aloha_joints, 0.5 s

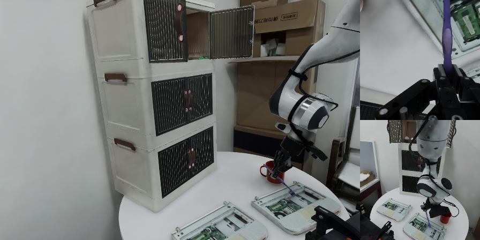R joints -53 53 23 -119 40 165 -127, 489 -204 123, 29 37 -88, -76 65 2, 13. Camera 18 501 580, 82 -50 -26, -53 -84 -6
[-0.922, 0.926, 0.396, -2.072, 0.696, 2.888, -2.215, 0.14]

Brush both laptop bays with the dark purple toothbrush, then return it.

[-0.928, 1.004, 0.386, -1.983, 0.650, 2.780, -2.289, 0.00]
